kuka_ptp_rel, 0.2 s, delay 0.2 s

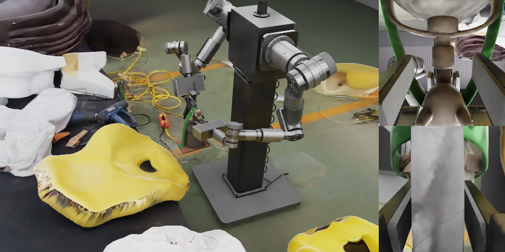R joints 129 -94 -111 -106 38 133 -47, 286 -92 568, -2 31 -95, 100 9 0, 27. L joints -68 -113 109 -120 -47 84 -104, 277 -5 530, 9 -97 -22, 100 9 1, 39. Camera 872 1474 1597, -28 -78 -56, -94 34 0

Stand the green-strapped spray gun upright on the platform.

R: GRIP(0.0)
L: PTP_REL {A1 0.14, A2 -1.17, A3 2.28, A4 1.51, A5 2.09, A6 -1.73, A7 -0.08}
L: GRIP(38.3)
